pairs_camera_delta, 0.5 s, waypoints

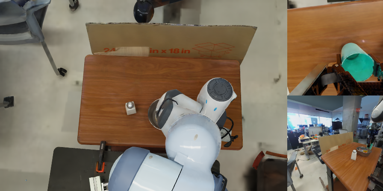R 201 82 1265, 0 29 96, -99 -12 4, 48. Camera 1291, 0 -28 -96

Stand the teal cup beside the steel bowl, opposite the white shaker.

position x=+1 y=+1 z=+9 rotation rx=+0.5 ry=-0.1 rz=-0.5 grip=-34
